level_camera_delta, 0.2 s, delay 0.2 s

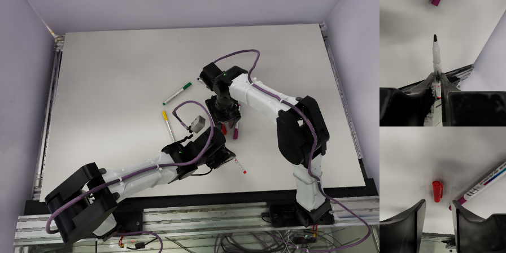R 130 853 329, 1 100 -3, 94 0 34, 36. L 133 791 205, 58 71 39, 59 -70 40, 9. Camera 884, 1 93 36, 100 -1 0

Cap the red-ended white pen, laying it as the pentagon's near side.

R497518502502503501501 L500500500500500500491
